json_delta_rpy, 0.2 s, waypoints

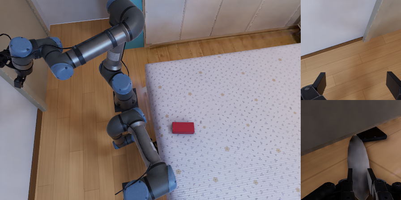R 209 19 -506, 74 -60 -32, -64 -76 -5, 24. L -480 314 365, -44 17 -88, 33 94 2, 88. Camera 58 -365 1228, 8 46 -88, 99 -17 0

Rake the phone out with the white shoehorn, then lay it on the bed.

{"right": {"position": {"x": 3.3, "y": -3.1, "z": 0.6}, "rotation": {"roll": 0.0, "pitch": 0.0, "yaw": 0.2}, "grip": 0.00}, "left": {"position": {"x": -0.1, "y": 0.1, "z": 0.1}, "rotation": {"roll": 0.0, "pitch": 0.0, "yaw": 0.1}}}
